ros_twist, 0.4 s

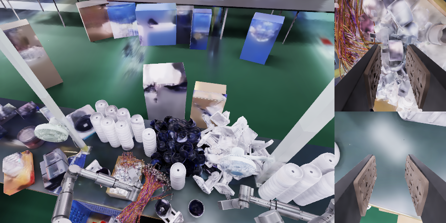R 240 -379 148, 25 3 -97, 11 -99 0, 29. L 460 261 125, 52 29 -80, -69 -41 -60, 24. Camera -66 -12 1433, 66 0 -75, -2 -100 -2

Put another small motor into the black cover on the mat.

right_twist: {linear: {x: 0.000, y: 0.000, z: 0.000}, angular: {x: 0.00, y: 0.00, z: 0.00}}
right_gripper: {position: 0.029}
left_twist: {linear: {x: 0.013, y: 0.009, z: -0.021}, angular: {x: 0.00, y: 0.00, z: 0.00}}
left_gripper: {position: 0.017}
